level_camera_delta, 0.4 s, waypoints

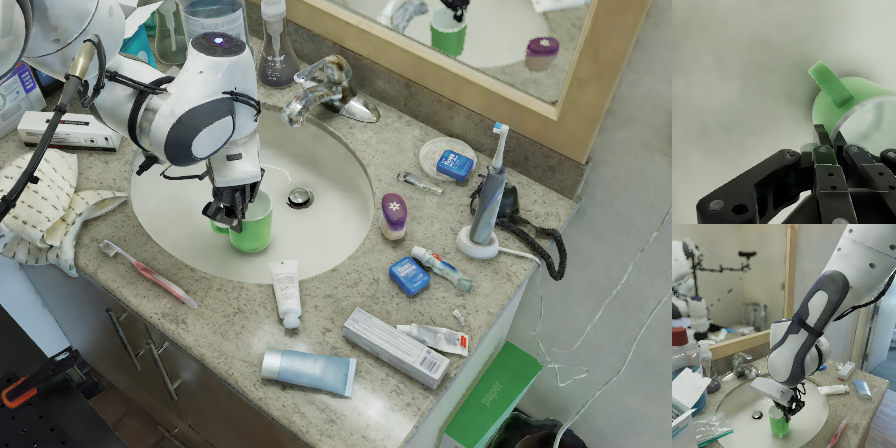R -160 925 702, -4 100 -7, 52 8 85, 5. Camera 874, 0 80 60, 100 0 0

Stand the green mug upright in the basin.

R498505507502501501495
